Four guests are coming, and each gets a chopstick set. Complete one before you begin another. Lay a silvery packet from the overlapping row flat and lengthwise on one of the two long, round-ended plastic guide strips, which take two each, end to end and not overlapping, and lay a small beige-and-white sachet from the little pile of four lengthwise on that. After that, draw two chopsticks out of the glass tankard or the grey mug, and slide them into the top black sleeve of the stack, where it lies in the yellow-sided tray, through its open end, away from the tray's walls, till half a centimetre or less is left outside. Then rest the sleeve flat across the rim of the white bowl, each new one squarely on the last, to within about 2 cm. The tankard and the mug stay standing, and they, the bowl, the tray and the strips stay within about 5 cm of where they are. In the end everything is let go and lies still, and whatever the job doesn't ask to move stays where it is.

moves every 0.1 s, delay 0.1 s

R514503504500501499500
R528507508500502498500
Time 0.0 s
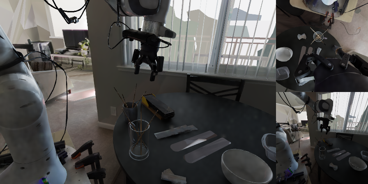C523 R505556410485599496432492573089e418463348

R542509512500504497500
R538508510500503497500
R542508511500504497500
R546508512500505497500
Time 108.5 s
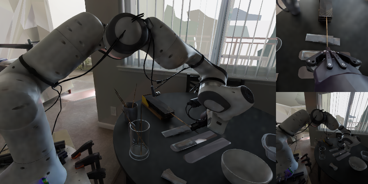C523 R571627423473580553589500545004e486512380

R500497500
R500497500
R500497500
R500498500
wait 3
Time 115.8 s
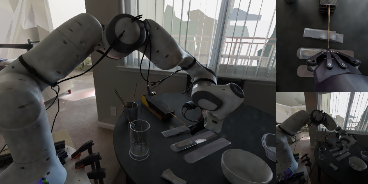C523 R571634423478588542589500546000e484513385

R491495521
R490495520499503499500
R491496519499503499500
R491496516499504498500
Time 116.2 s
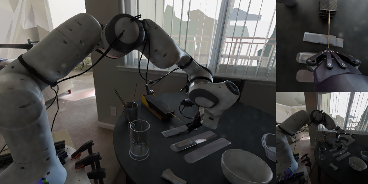C523 R569633429477588542588501548000e482513387

R492497514499504498500
R493497509499504499500
R493497508499504499500
R493497508499504499500
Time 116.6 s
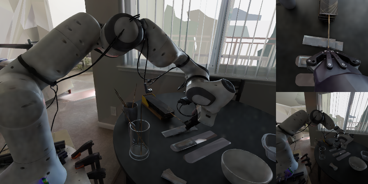C523 R567633432477588542588500548000e481512388

R493497508499504499500
R493497509499504498500
R494497508498504498500
R494498506498504498500
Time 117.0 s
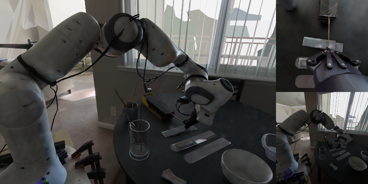C523 R566633434477588542588500548000e481512389

R495498504498504498500
R496498502498504499500
R496498501499504499500
R496497500499504499500
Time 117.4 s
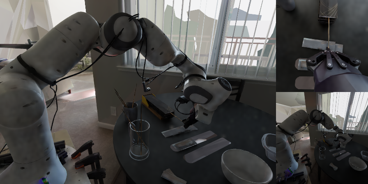C523 R566633435477588541588500548000e480511390

R496497500499503499500
R496497501
R498498502
hold
